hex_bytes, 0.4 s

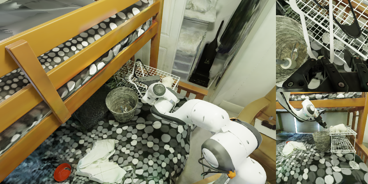R 83 820 752, -10 75 65, 99 -2 16, 39. Camera 1213, 0 74 67, 100 0 0

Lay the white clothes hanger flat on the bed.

7D48029AD8067DD8039A2
